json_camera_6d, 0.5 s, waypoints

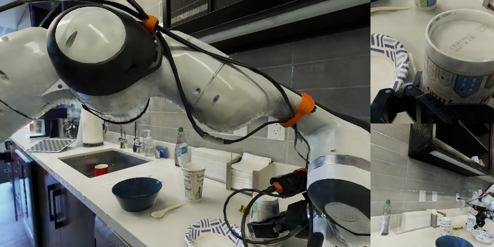R 203 268 522, -43 45 79, 87 -4 49, 77. Camera 358, -1 -100 -10
{"arm": {"position": [0.203, 0.268, 0.522], "rotation": [-0.252, -0.893, 0.373, 0.868, -0.038, 0.495], "gripper": 0.077}}

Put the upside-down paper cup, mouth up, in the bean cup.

{"arm": {"position": [0.190, 0.138, 0.521], "rotation": [-0.420, -0.880, 0.221, 0.793, -0.237, 0.561], "gripper": 0.078}}
